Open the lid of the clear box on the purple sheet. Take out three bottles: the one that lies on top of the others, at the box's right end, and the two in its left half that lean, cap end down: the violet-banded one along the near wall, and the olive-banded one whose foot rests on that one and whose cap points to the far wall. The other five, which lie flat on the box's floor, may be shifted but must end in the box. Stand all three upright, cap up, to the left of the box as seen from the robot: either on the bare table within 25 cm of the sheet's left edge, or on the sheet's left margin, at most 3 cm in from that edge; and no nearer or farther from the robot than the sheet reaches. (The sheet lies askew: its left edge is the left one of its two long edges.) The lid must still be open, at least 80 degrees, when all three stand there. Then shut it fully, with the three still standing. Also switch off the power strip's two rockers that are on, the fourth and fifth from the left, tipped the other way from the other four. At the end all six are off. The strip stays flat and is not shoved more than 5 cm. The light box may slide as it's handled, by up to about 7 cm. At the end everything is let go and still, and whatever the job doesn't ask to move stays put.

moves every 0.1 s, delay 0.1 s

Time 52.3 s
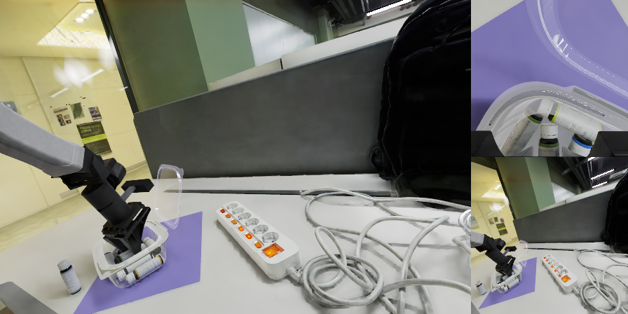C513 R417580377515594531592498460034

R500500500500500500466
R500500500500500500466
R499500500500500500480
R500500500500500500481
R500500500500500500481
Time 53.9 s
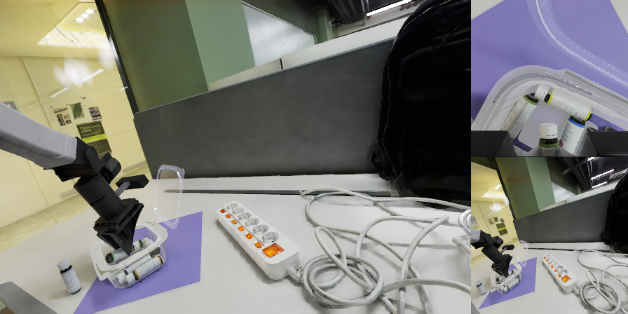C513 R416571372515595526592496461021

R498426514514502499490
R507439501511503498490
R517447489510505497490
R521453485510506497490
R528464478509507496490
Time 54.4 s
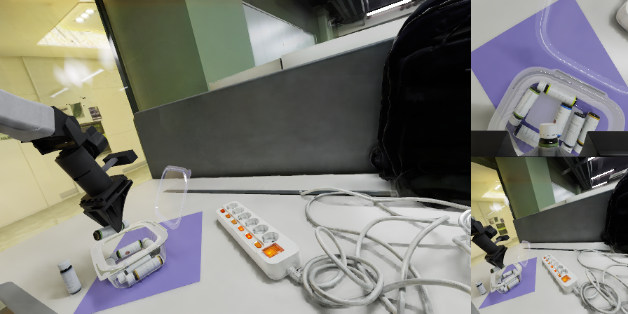C513 R417556368516593531592497460021

R534472476509508496490
R535475473509508495490
R535476473509507495490
R535475473510506495490
R534476474510506495490
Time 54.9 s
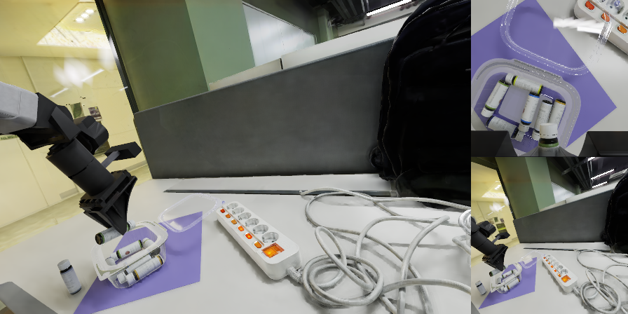C513 R429554356522591535587497451021

R534479472509506495490
R533482472509505495490
R530484473509505496490
R530486473509504496490
R530487474509504496490
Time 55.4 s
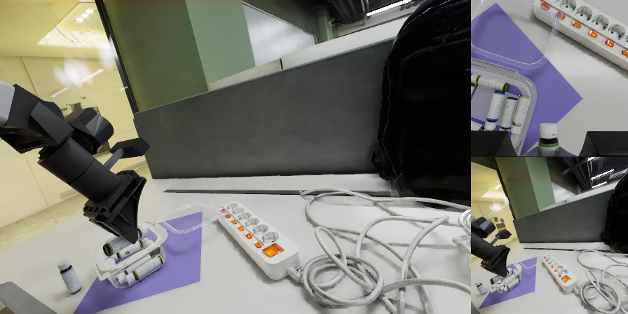C513 R442553343529588538582497443021

R529488474508504496490
R526497477508503496490
R524505480508502496490
R514518486504501498490
R505525492501499500490
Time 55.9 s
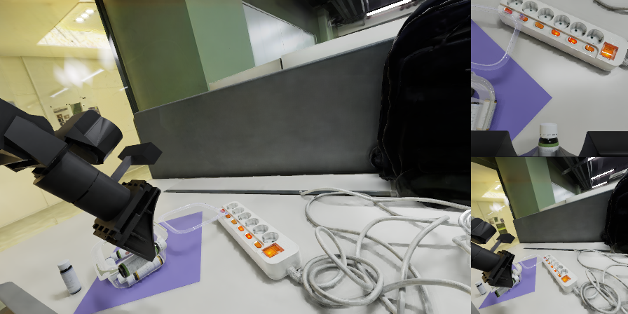C513 R453559332536584541578497437021

R500530498500499501490
R500524499
R499524497
R502520501
R502520502
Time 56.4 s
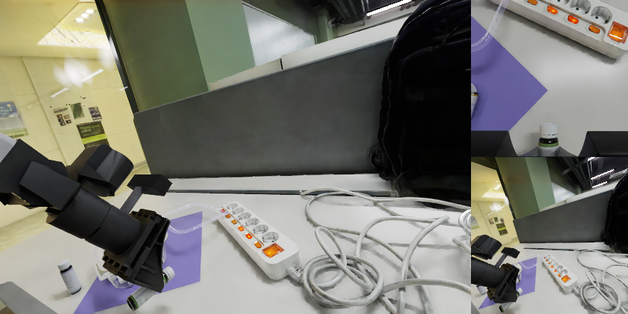C513 R453571332535584541579497438020

R501515500
R501511501
R502508503
R502507503
R501507502
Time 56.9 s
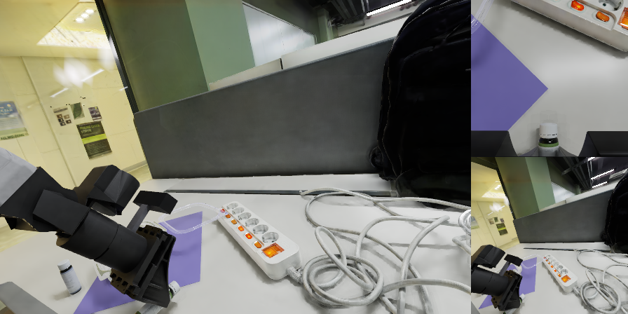C513 R453579331535585540579497438020

R502503502
R502502503
R502502504
R502504504
R502504503
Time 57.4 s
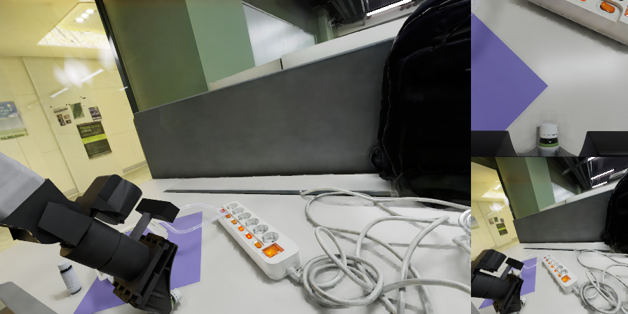C513 R453582331535585540579497438020

R502500503
R502498503
R501498502
R501498502
R501498502
R501498502
R501498502
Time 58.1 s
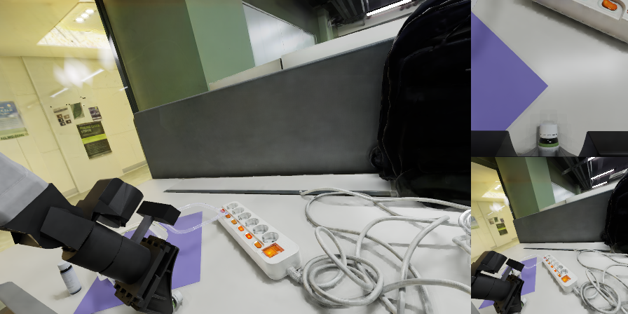C513 R453583331535584540579497438020

R501498502
R501498502
R501498502
R501498502
R501498502
R501498502
R501498502
R501498501
R501498502
R501498502
R501498502
R501498502
R501498502
R501498501
R501498501
R501498501
R501498501
R501498501
R501498501501500500519
R501498501501500500519
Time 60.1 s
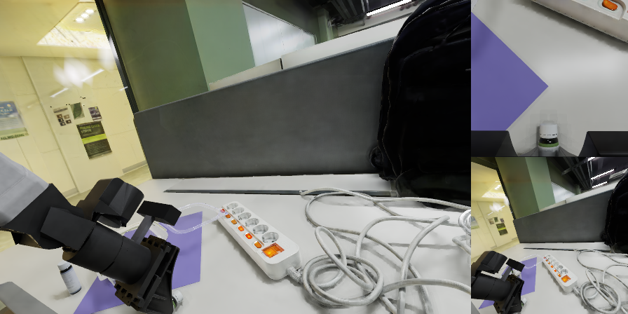C513 R453583331535584541579498438021

R501499501500500500518
R500499502
R499498502
R500498502
R500499502
R502494507496500504500
R504490511492500508500
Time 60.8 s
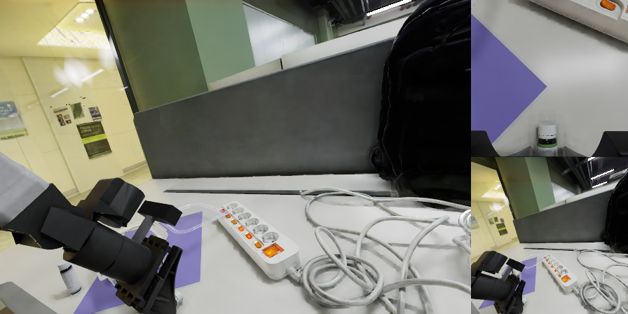C513 R453582330533586538578497438039

R505490513490500510500
R504497508488499511500
R499507499484499513500
R497511496483499514500
R498511498484499514500
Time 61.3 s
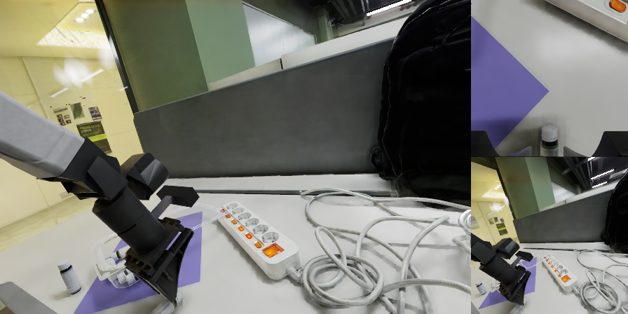C513 R454577333519596520578498438039

R499511500484499514500
R500512500484499514500
R499514499484499514500
R498515496486499512500
R497516494489499510500
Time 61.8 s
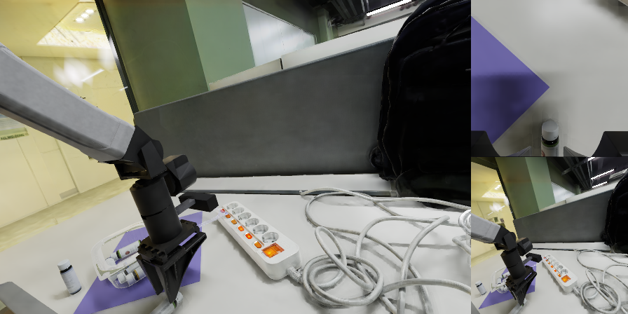C513 R454577334501600499579498438039

R495516492489499509500
R495516490489500509500
R496515493491500507500
R498513494495500505500
R499511496497499503500
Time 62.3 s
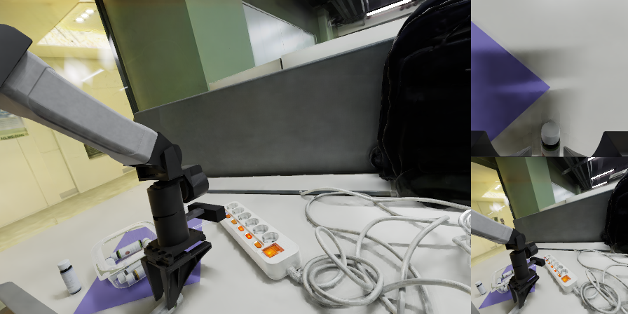C513 R453579332493599489579499438039

R499510495497499502500
R499510495497499502500
R499510495497499502500
R499509496497499502500
R499505497
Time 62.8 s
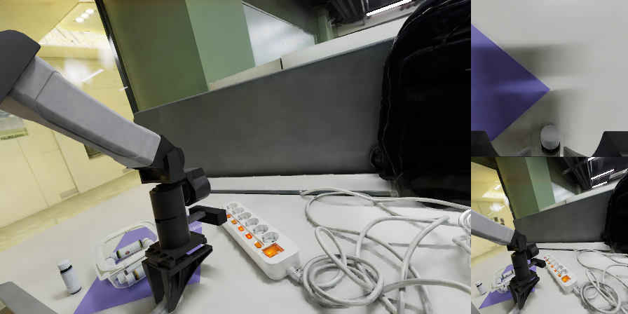C513 R453581331492599487579499439039

R500502499
hold
hold
R500500499500500500462
R499500499500500500462
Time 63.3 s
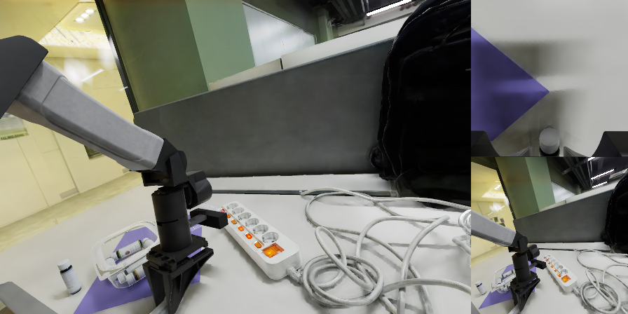C513 R453581331491599486579499439022

R499500499500501500478
R499500499500501500481
R499500499500500500481
R499500499500500500481
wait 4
R501476502502500499490
R502452505504500498490
R495439515509499496490
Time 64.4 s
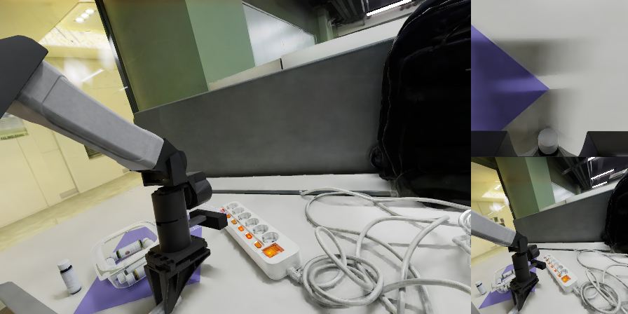C513 R451578328488598481579498439021

R492434532516497492490
R481447536520496492490
R466463532520494493490
R469478520514496496490
R467482514512497496490
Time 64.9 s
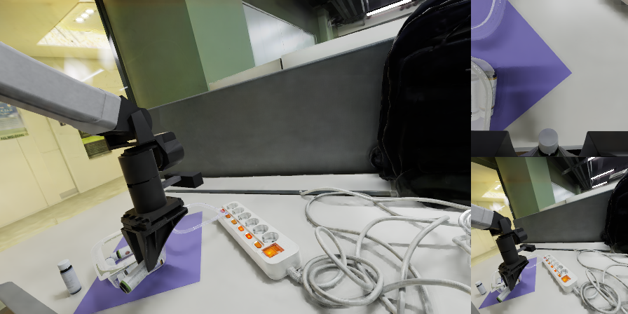C513 R444562338498600502583503445021

R469482518515497494490
R475482515513497494490
R472478517514497494490
R471479520516497494490
R474482516514498495490
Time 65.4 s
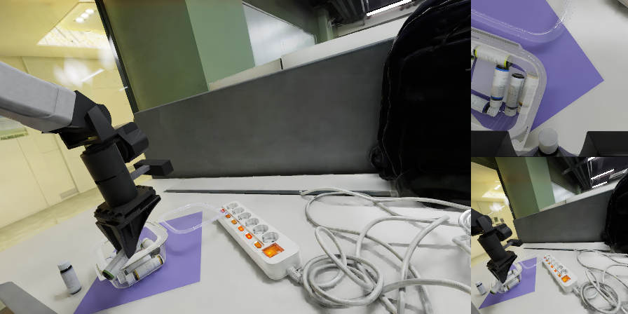C513 R434558346502598521587508451021

R471482517514497494490
R471482519516497493490
R475484515513498493490
R473483515514498494490
R473483519517498493490
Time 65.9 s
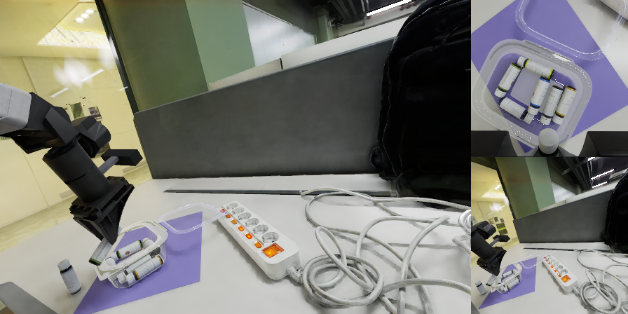C513 R422555354505592540591512460021

R477485515514499494490
R474486514514498493490
R474486518516498493490
R478487514514499494490
R477495512512498493490
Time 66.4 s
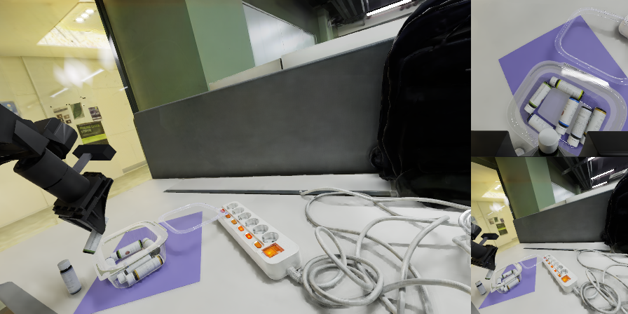C513 R410553364507581559594513470021

R476502515512498492490
R478505512510498492490
R475506513510497492490
R475510515512498491490
R480511511509498492490
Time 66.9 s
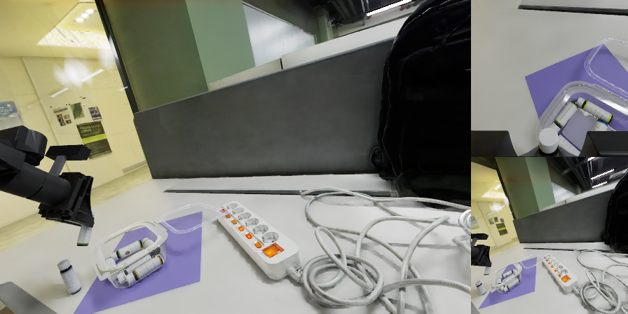C513 R398552374508564576597513479021

R479512510509498491490
R477510514512497490490
R481510511509498491490
R478513509508497490490
R477513514512497490490
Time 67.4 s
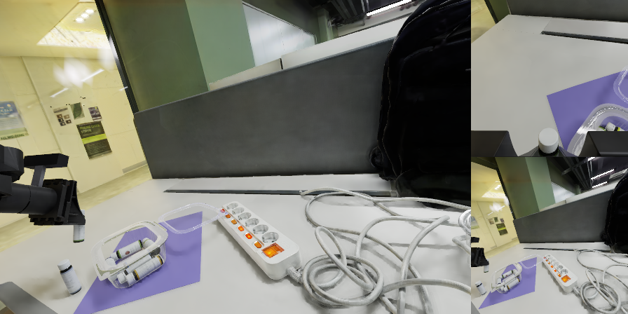C513 R388553381507550586599510487021

R480512511510498491490
R482512507506498491490
R485507510507499492490
R482500516511499493490
R478496519512498494490
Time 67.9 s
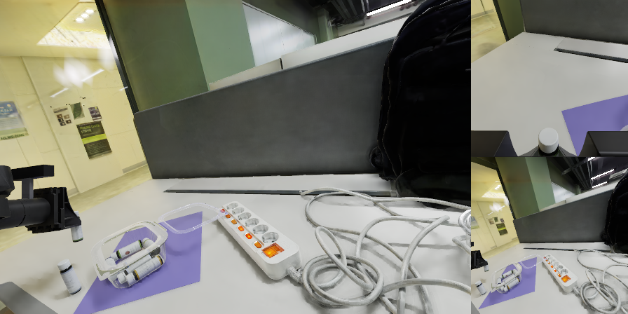C513 R380556387505535594600505493021

R473500521513497493490
R469503525516497493490
R475516519512498493490
R484528511506499493490
R493522506503501495490
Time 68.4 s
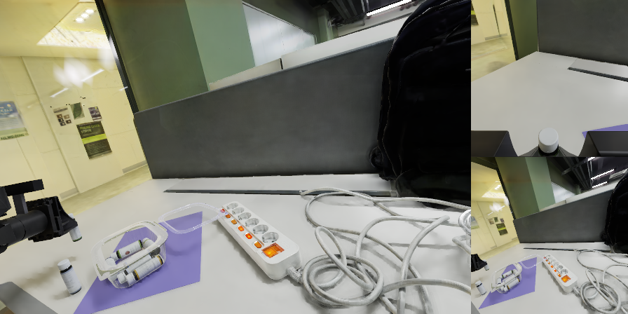C513 R370563394500519598600500500021

R496515506503502497490
R495507507504502499490
R494506507504501500490
R495508505503501500490
R495508504
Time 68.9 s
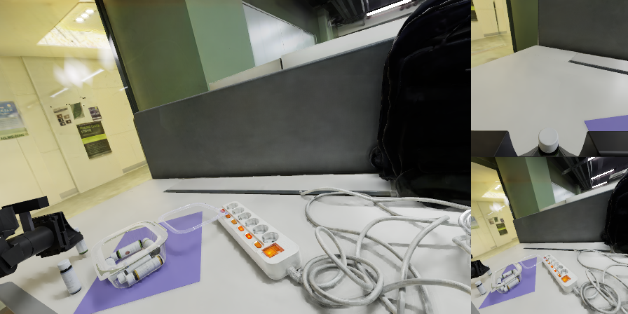C513 R371572395501519598600498499021

R494504505
R496501506
R497502506
R499504505
R500507505500501499490
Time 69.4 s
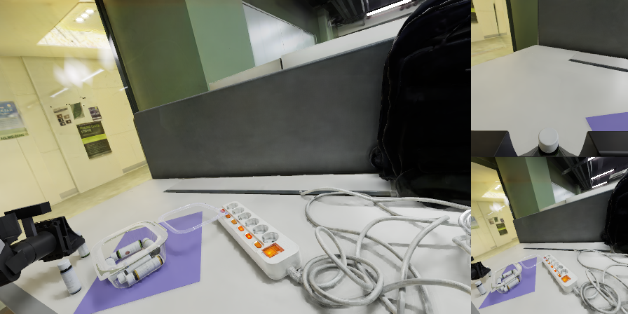C513 R371573395501517599600499499021

R500507504
R499507503
R499507503
R499507503
R499507503
R499507502
R500507501
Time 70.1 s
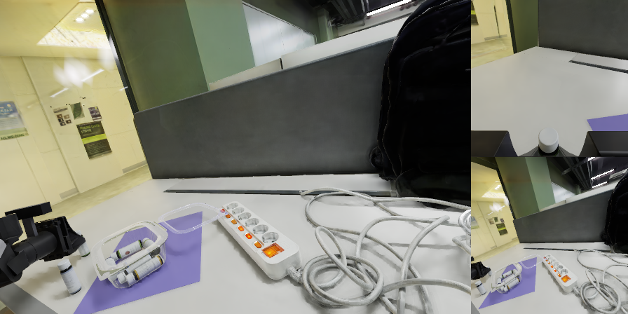C513 R370573396501516599600499499021

R500507500
R500506500
R501506499
R501506499
R501506498
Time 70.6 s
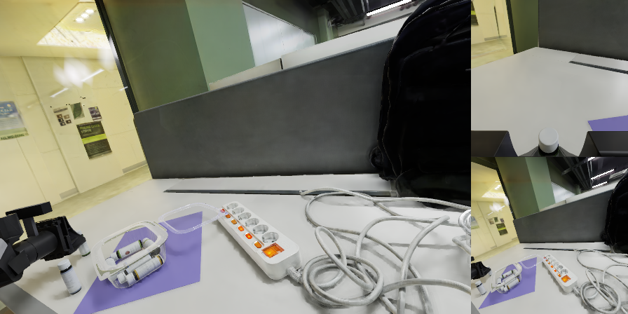C513 R370573397501516599600499499021

R501506498
R501506498499500499526
R501506498499500499526
R500506498499500499524
R499495500
R498485503503500502500
R499485503503500502500
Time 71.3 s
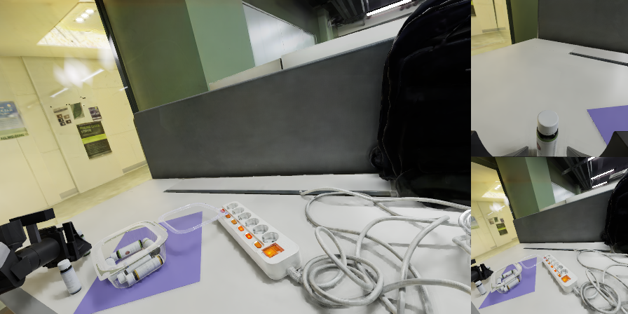C513 R371579395502520598600496499046

R498485503503500502500
R498486503503500502500
R498486503503500502500
R498486502503500502500
R499489502
R499475493
R500462483
R501451481
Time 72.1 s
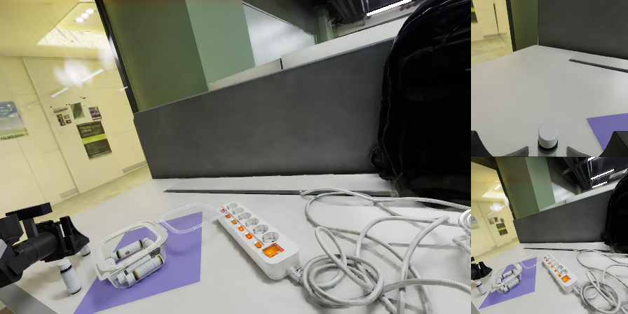C513 R371571394502518598600497499046

R499446484
R504458486496498501500
R512472486492496500500
R517490485486492500500
R520501485483489500500
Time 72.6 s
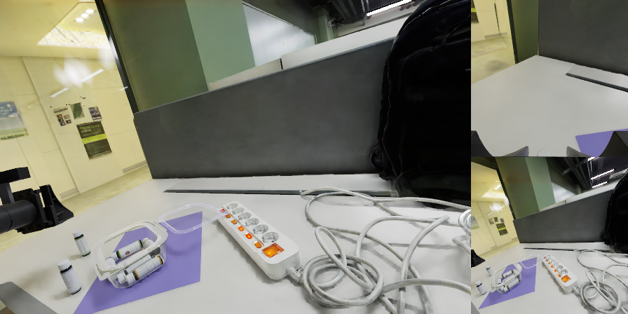C513 R374549389500523597600497501046

R520502489483486501500
R515497492484483501500
R511498491483482501500
R509495493484481502500
R509491495486481502500
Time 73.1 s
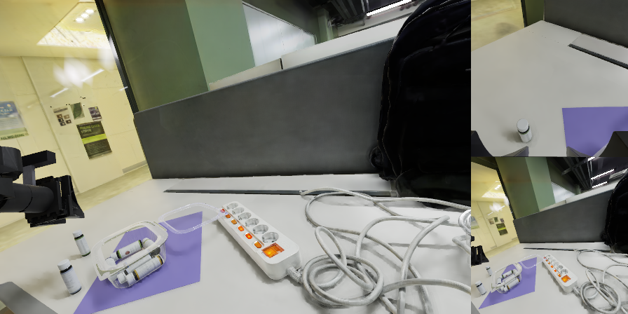C513 R386551382488551585599498515046

R510490495486481502500
R507497497488483502500
R504502499490484502500
R502509499490486502500
R504518498489488501500
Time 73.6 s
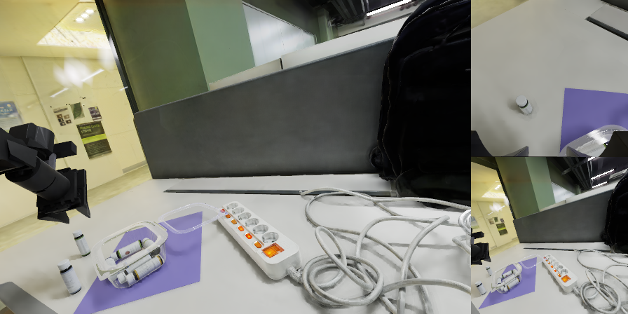C513 R392549378474566571595505530046

R510523495485487500500
R515526491481485500500
R519523493481484500500
R519520496483483501500
R518520496483482501500
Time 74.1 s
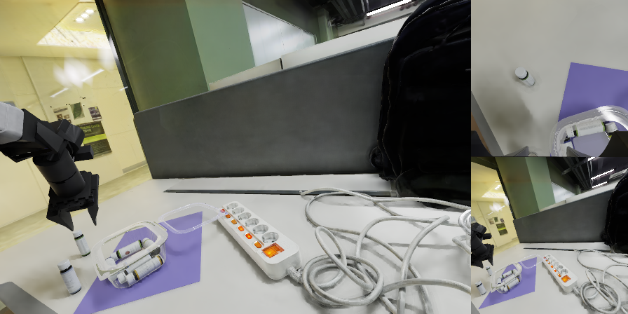C513 R400553372466583544590515542046

R518522495483481501500
R511520500490486502500
R511520501492487502500
R510519497490488502500
R512521498489489502500
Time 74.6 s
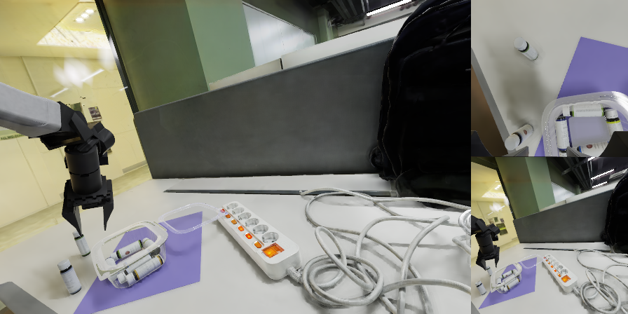C513 R406555369460588524583523551046

R510521501492492501500
R508521501493493501500
R507519500493493501500
R507519500493493501500
R508521500493494501500
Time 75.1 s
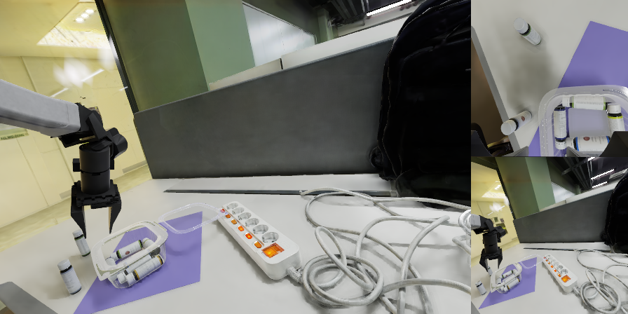C513 R409557368459590513578527556046

R509521499492494501500
R508521498492494501500
R506520500494495501500
R504518501496497501500
R503517501497498501500
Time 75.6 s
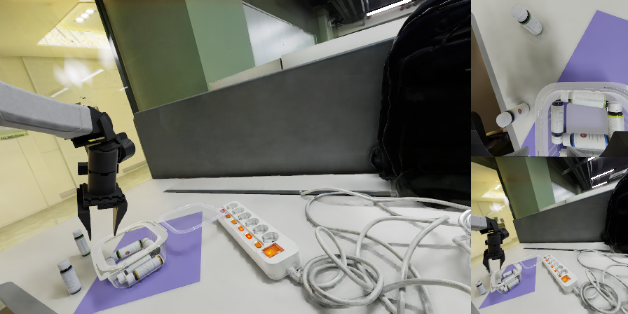C513 R411559368459591506575530559046

R503516500496499501500
R503516499496500501500
R502516500496500501500
R502515499496500501500
R501510499
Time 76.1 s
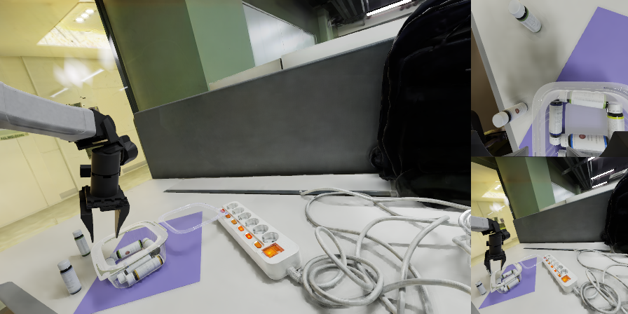C513 R412562368459591504575532558046

R500503501
R499498501
R499498501
hold
hold
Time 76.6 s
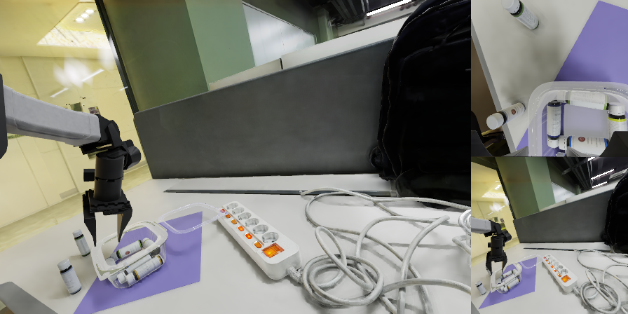C513 R412563368458591503575532558046

R498502496501501500483
R497506493502503500483
R492513488
R487512486
R487514489498502500500
R489514490497501500500
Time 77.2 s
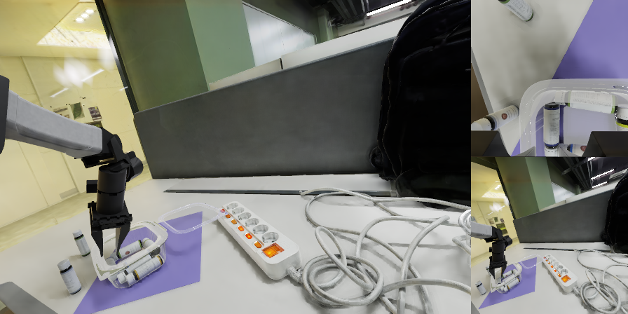C513 R411572366458591504576533557028

R489516490497500500500
R490514490496500500500
R490517489495501500500
R490520489496501500500
R490520488495501500500
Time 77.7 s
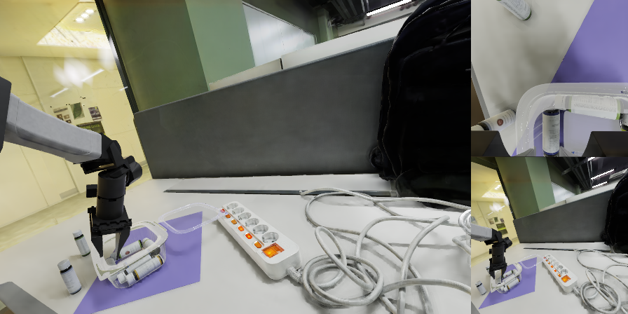C513 R410575367458591506576531557028

R490521485494500500500
R490520487494500500500
R490519487494500500500
R492517489495501500500
R494515491496501500500
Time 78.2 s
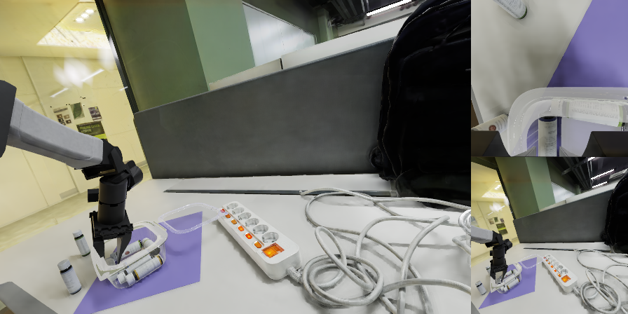C513 R410577367458591506576531557028

R496514493497501500500
R497513494497501500500
R497512493496501500500
R496511492496501500500
R496509493497501500500
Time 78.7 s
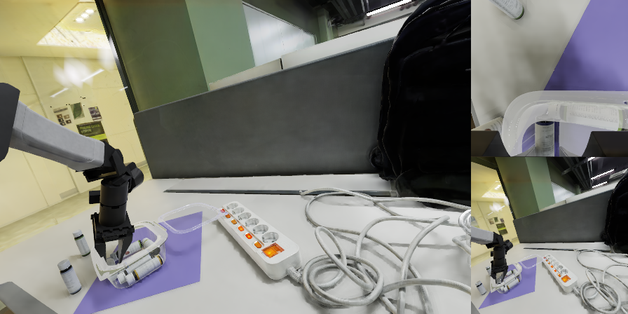C513 R410579367458590506576532557028

R497508493
R497508493497501500500
R497508493497501500500
R497508493497501500500
R498508493
R498507493
R498507493
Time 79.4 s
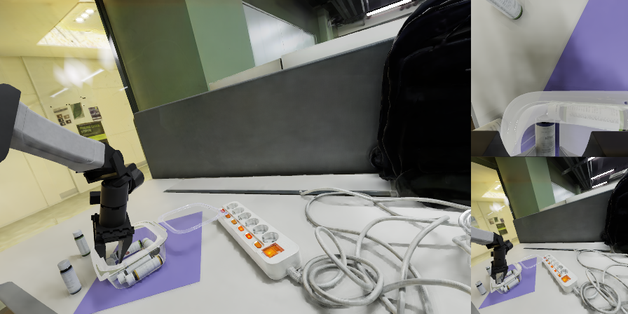C513 R409579368458590506577532556028

R498506493497499499472
R498506493497499499472
R500507495499499498481
R501507495499499498482
R501507495498498498482
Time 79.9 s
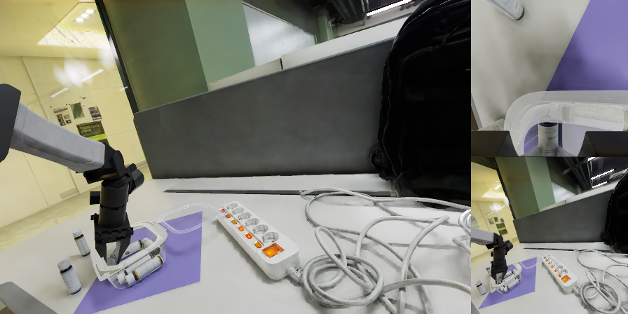C513 R409579367456590506577533555020

R501507495498498498490
R501507495499498498490
R501507495498499498490
R501507495498499498490
R501507495498499498490
R501507495498498498490
R501507495498498498490
R501507495499498498490
R507485503502499497490
R513464510506499497490
R517451511507499497490
R518439514508498497490
R519428515511499497490
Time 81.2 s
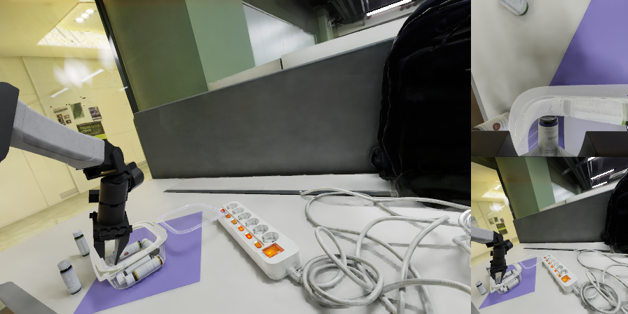C513 R410574364457590500576536554020

R518420516513498497490
R500422514515496496490
R483427515516493495490
R469442514516491494490
R458454514516489494490
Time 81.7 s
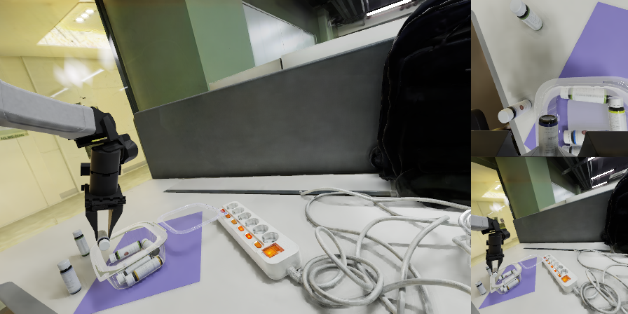C513 R409556367459591504575531559020

R457462513514490494490
R462471514513492494490
R465477515512494494490
R465483515511494493490
R476483513509496495490
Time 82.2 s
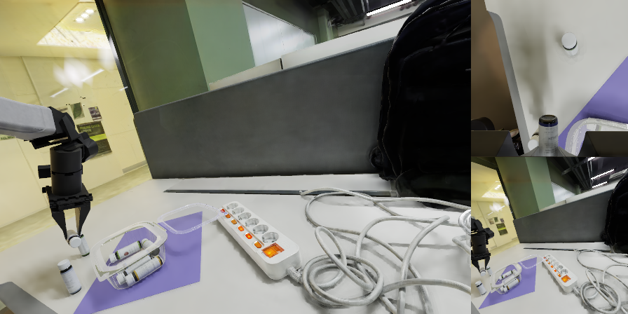C513 R389554368464593505566521572020

R473484513509495495490
R470488514509494495490
R466490515510494494490
R458491513510492494490
R456491512510492494490
